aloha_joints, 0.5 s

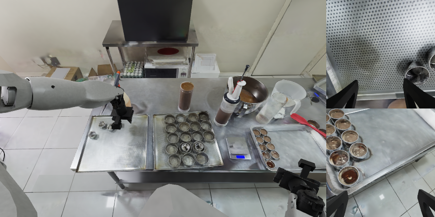R joints 6 -9 1 98 0 -41 0, 593 -280 99, 77 -7 -63, 3 -99 15, 89. L joints 50 78 -88 -89 -45 -38 38, 438 527 82, 1 -4 -100, -44 90 -4, 57. Torso joints -46. Base. Head 31 51. Camera 121 81 825, 53 33 -78, 53 -85 0
[0.873, 1.358, -1.537, -1.553, -0.779, -0.659, 0.661, 0.63, 0.104, -0.156, 0.016, 1.711, 0.001, -0.724, 0.003, 0.99, -0.046, 0.000, 0.000, 0.000, 0.547, 0.895]

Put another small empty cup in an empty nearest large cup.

[0.873, 1.379, -1.554, -1.469, -1.127, -0.817, 0.366, 0.65, 0.104, -0.156, 0.016, 1.711, 0.001, -0.724, 0.003, 0.99, -0.046, 0.000, 0.000, 0.000, 0.547, 0.893]
